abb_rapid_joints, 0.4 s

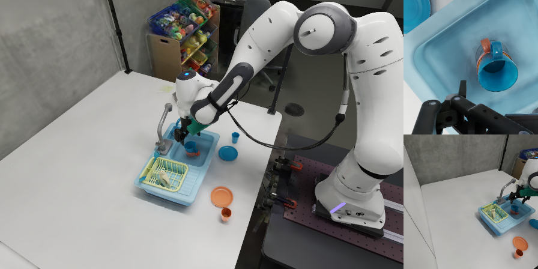R joints -26 40 21 -110 -24 145 39, 613 -54 139, -1 0 -100, 45 89 -1, 88. Camera 295 543 907, 27 -62 -74, -92 -40 0
MoveAbsJ [-25.8,39.6,20.8,-110.3,-24.0,144.8,38.9], vmax, fine, tool0;
g_MoveTo 88.0;

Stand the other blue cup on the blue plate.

MoveAbsJ [-25.0,42.6,19.8,-108.6,-24.9,146.3,39.0], vmax, fine, tool0;
g_MoveTo 87.8;
